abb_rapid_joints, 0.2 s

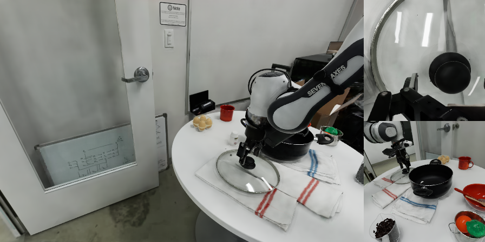R joints 15 54 -1 -96 0 151 17, 636 163 56, 0 -1 -100, 2 100 -1, 84. Camera 354 706 517, 71 -53 -47, -59 -81 2
MoveAbsJ [15.4,53.8,-1.1,-96.3,-0.1,150.6,16.7], vmax, fine, tool0;
g_MoveTo 84.2;

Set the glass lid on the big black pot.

MoveAbsJ [14.7,53.7,-0.3,-96.7,0.2,151.4,15.8], vmax, fine, tool0;
